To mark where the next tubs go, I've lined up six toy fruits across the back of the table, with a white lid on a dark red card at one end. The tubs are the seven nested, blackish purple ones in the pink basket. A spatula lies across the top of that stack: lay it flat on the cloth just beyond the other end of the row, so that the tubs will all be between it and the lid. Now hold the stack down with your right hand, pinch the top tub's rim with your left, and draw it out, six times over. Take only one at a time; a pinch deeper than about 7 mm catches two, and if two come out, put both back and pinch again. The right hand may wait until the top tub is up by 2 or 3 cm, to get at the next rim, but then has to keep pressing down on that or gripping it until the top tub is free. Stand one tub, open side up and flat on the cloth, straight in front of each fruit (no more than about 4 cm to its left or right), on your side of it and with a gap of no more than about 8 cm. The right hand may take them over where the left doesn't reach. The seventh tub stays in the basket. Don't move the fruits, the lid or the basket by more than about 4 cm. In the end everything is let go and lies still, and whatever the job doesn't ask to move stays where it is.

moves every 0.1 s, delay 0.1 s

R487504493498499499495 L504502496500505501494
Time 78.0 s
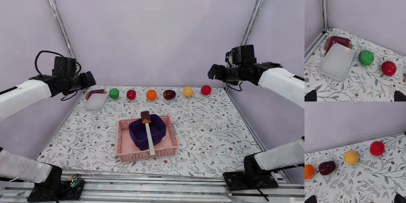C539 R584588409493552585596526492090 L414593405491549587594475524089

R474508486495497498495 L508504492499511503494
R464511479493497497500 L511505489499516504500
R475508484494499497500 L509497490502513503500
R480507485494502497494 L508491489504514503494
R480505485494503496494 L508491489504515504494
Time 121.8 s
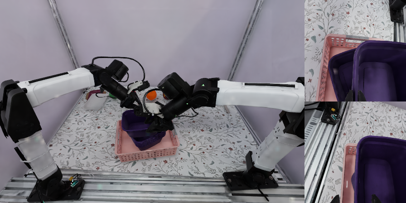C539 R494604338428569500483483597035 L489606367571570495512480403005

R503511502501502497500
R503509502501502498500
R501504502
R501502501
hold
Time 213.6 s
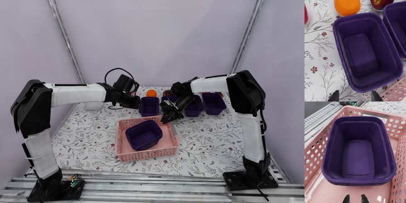C539 R513633370428553455448501586011 L480627397540574554589484457033

L512489465502533496500
L510492464502533496500
L508492464501533496500
L506496463501532497500
L506496465501530497500
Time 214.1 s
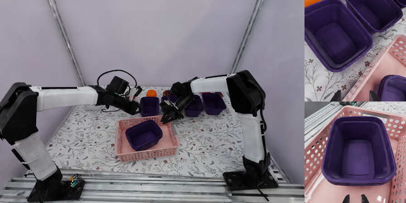C539 R513633370428553455448501586011 L483626385558572537568482429032

L503499470500525498500
L502504475499518498500
L500506479498513498500
L499507482498509498500
L501504486499507497500
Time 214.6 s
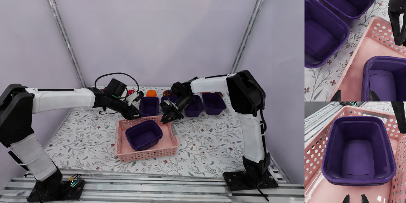C539 R513633370428553455448501586011 L483629377564573525554481418032

L502501488500506497500
L504498489501506496500
L505498490502505496500
L505497491502505495500
L505495493502505495500
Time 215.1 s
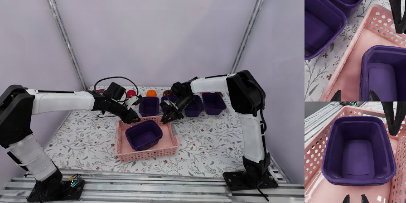C539 R513633370428553455448501586011 L481632375563574523553481417032

L506493494501505495500
L507491495501505496500
L506491495501505496500
L506491495501504496500
L506492495501504496500
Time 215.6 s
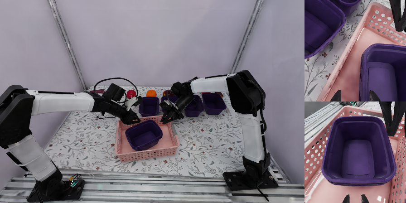C539 R513633370428553455448501586011 L482632375564573523552481417032

L506492496501504496500
L504494497501503497500
L502498498
hold
hold
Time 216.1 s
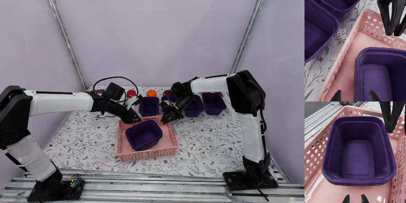C539 R513633370428553455448501586011 L483630374568570522548480415032

L499502499
L499502500
hold
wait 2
L501505498
L502508497
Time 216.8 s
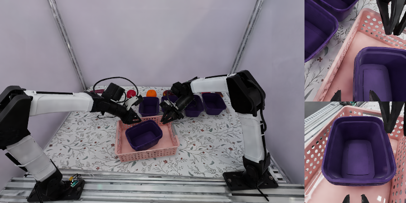C539 R513633370428553455448501586011 L483630373568571521548480415032

L502509497
L501508499
L501507502500499500500
L500508503
L500509503
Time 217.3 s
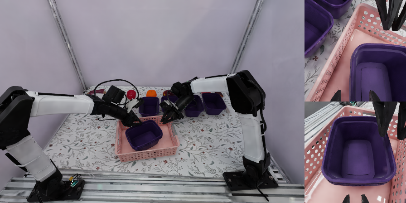C539 R513633370428553455448501586011 L484633372568570521547480414032

L500512502
L500512502
L500511502
L500509502
L500509502
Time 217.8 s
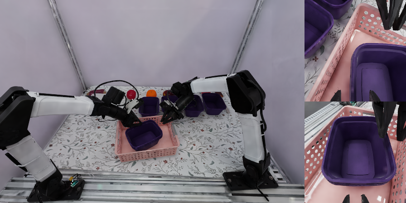C539 R513633370428553455448501586011 L484633372569569521547480414032

L499510502
L499510501498499502500
L499510501498499502500
L499508501
L499504501
